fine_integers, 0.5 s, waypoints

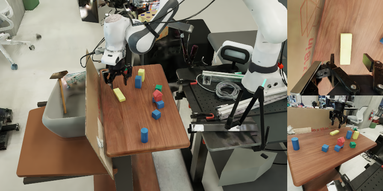R 681 -22 65, 0 0 -100, -94 -33 0, 66. Camera 679 1067 913, -8 -76 -64, -99 11 0
68098,-2172,6496,-25595,18157,-11,6552

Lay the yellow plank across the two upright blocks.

68492,-2293,1803,-25651,18203,-64,6579
